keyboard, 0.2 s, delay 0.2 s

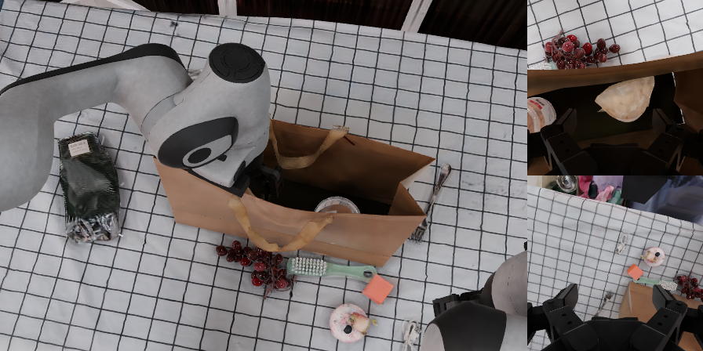R 280 784 71, 0 100 0, -100 0 -7, 85. L -39 982 298, -2 98 -19, -89 7 45, 85. Camera 1111, 0 95 31, 100 0 0

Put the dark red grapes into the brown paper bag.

-
